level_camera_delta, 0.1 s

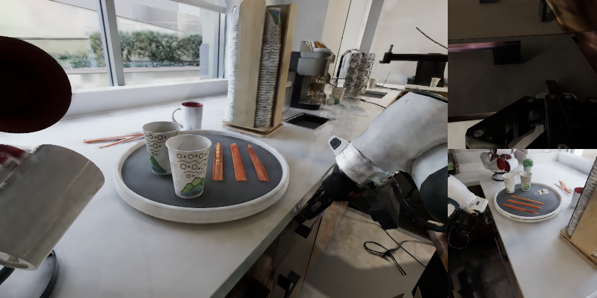R 200 355 409, -39 89 22, -66 -11 -74, 0. Camera 498, 2 40 91, 100 -4 0

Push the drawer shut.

R489505513504498503499
